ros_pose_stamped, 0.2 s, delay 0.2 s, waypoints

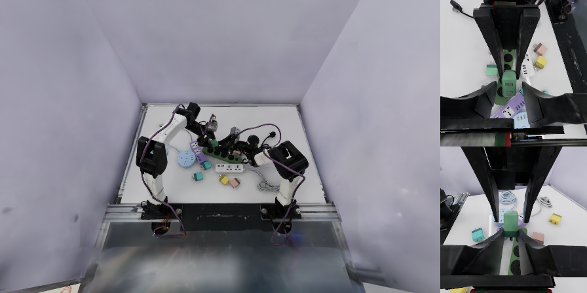R 321 18 146, 21 98 5, 98 -20 -6, 26. L 329 43 165, -21 -81 -54, -98 20 7, 56. Camera -167 11 944, 52 -1 -86, -1 -100 0
right_pose: {position: {x: 0.3211, y: 0.0183, z: 0.1461}, orientation: {x: -0.548, y: -0.416, z: -0.549, w: 0.474}}
right_gripper: {position: 0.0264}
left_pose: {position: {x: 0.3287, y: 0.0434, z: 0.1654}, orientation: {x: 0.567, y: -0.672, z: 0.279, w: 0.388}}
left_gripper: {position: 0.0559}

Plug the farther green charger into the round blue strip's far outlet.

right_pose: {position: {x: 0.3207, y: 0.0184, z: 0.1467}, orientation: {x: -0.550, y: -0.414, z: -0.552, w: 0.470}}
right_gripper: {position: 0.0000}
left_pose: {position: {x: 0.3281, y: 0.0446, z: 0.1640}, orientation: {x: 0.566, y: -0.676, z: 0.277, w: 0.382}}
left_gripper: {position: 0.0549}
